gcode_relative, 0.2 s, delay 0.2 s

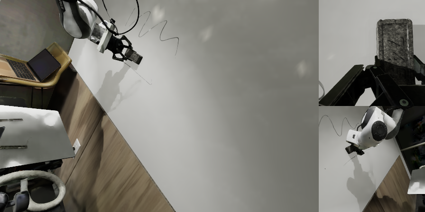R 663 174 477, 90 -43 2, 1 -2 -100, 49. Camera 151 -461 509, 84 49 -25, 54 -65 54

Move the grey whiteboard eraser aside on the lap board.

G91 G1 X-0.5 Y-0.2 Z-13.7 A0.0 B0.0 C0.0 S8.4
